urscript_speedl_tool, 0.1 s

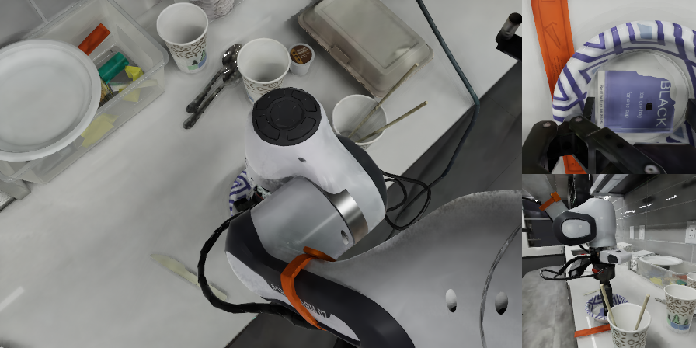R 22 743 202, 0 100 1, -85 0 -52, 85. Camera 768, 0 95 33, 100 0 0

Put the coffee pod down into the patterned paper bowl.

speedl(in_tool([0.003, -0.002, -0.088, 0.00, 0.02, -0.14]), a=5)
rq_move(10)
